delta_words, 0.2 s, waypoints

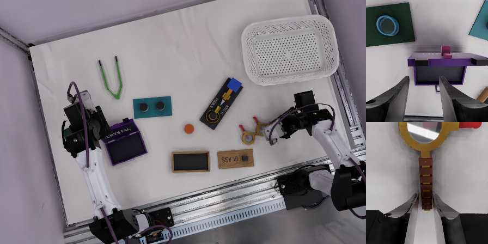R 374 1299 124, -40 92 0, -47 -21 86, 15. L -280 1168 78, -10 94 32, 93 -2 37, 40. Camera 1322, 0 100 9, 100 0 0

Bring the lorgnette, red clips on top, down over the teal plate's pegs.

R left 1 up 11 away 4 tipaway 2 close 15 L left 5 up 7 away 1 tipaway 1 cw 1 tipleft 1 open 1
